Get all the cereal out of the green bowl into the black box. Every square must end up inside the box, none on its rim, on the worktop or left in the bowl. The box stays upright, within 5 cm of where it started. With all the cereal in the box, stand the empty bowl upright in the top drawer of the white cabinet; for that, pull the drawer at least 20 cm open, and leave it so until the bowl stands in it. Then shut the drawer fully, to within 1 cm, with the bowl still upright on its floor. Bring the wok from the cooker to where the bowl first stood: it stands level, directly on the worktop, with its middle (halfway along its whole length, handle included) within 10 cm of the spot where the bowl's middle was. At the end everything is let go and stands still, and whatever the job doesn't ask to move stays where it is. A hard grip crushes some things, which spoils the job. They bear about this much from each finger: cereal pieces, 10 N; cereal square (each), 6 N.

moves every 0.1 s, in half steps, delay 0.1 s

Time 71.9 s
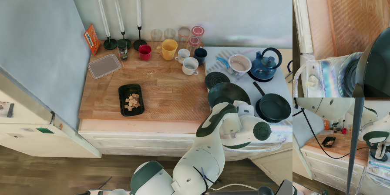C564 R610743339507588547512452587002e513651244

R352496517497504501499
R333494515496506501499
R324494512496506501499
R326496506496506499499
R330500501495506496499
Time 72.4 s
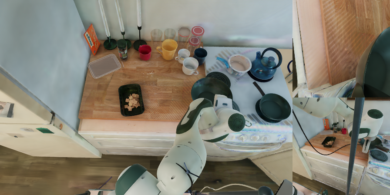C564 R586744348505588547511452587002e503647242

R336502497495506496499
R340504496493506495499
R341504499493506495499
R345502500496506494499
R349502501496506492499
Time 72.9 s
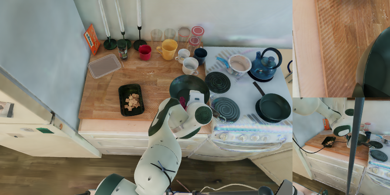C564 R556746355504589546511454588002e492644238

R355504502498506493499
R373516499498506493499
R388526498498506493499
R424546492498506493499
R455558488498506493499
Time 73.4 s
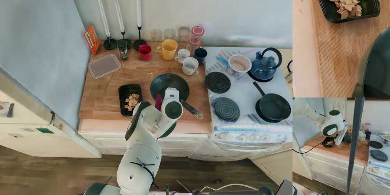C564 R530750359504589545511455589002e486643236

R484562486500506494499
R500564487500506494499
R505552491500504494499
R504538495500504494499
R503524497502502494499
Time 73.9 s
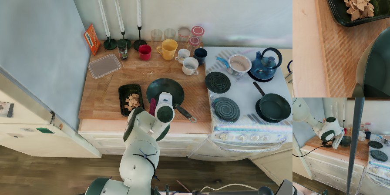C564 R525761358506590544512456589002e488644240

R501512496502502494499
R501508496502502494499
R500508494
R499512491
R497514490
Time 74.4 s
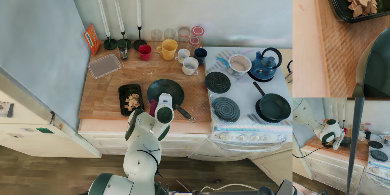C564 R526764359507589544512455589002e490645243

R497514490
R496514488
R494512487
R495512485
R495512485
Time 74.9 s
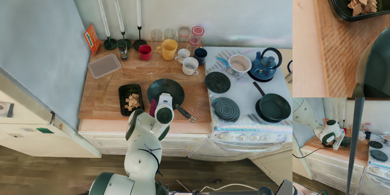C564 R526764359507589545512454588002e490645243

R495512485
R495512485
R495510485
R495510485
R496510486
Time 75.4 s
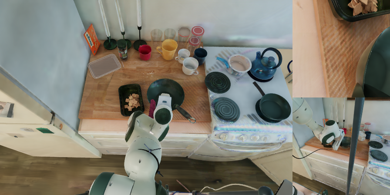C564 R526765359509589545512454588002e490645243

R496508486
R496508488
R496508488
R496508488
R496508488
R497508490
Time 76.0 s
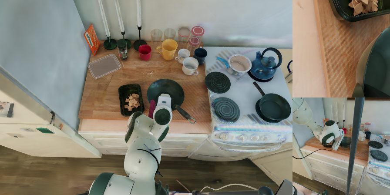C564 R526765359509589546512454588002e490645243

R496508492
R498508495
R498508495
R498508495
R498508495
R498508495
R498508495
R498508495
R498508495
R499506497
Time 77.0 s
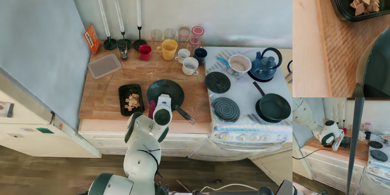C564 R526765358509589545512454588002e490645243

R499506497
R498504499
R498504499
R498504499
R498504499
R498504499
R498504499
R498504499
R497504501
R497504501
R497504501500500500514
R497504501500500500507
R501500504
